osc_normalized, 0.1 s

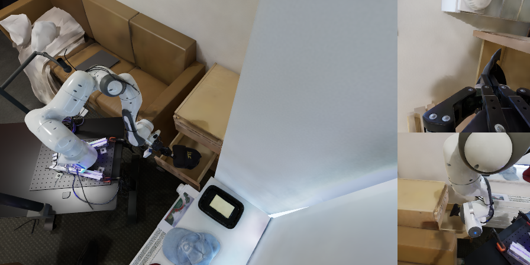R 495 37 -110, 75 -48 -46, -43 19 -89, 2. Camera 622 -485 1258, 4 45 -89, 100 -7 0

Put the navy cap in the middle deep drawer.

[0.002, 0.003, -0.060, -0.002, 0.006, -0.002, 0.65]
